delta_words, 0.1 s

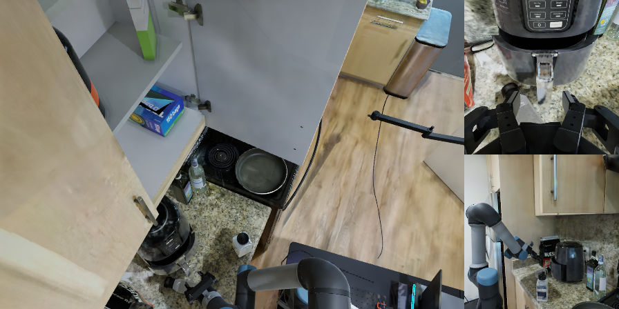R -157 1413 223, -50 66 56, 75 1 66, 55. Camera 1603, 0 86 50, 100 0 0

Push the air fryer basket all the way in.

R down 15 near 4 tipnear 1 cw 2 tipright 1
